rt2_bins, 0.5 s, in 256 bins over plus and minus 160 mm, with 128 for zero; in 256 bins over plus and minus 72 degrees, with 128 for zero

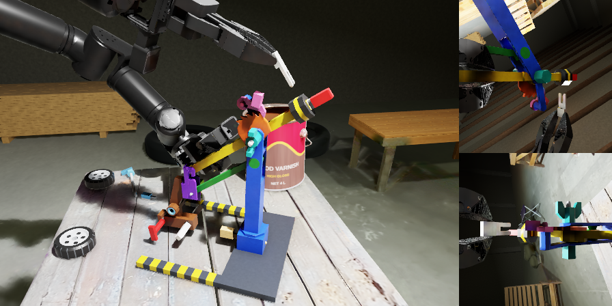R 579 -75 386, 81 -41 -42, 46 89 3, 22. L 509 -16 204, 17 -90 40, -53 26 81, 16. Camera 424 -588 467, 16 90 -41, 99 -17 0

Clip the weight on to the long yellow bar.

0 132 129 127 128 127 128 255 128 128 128 128 128 128 255
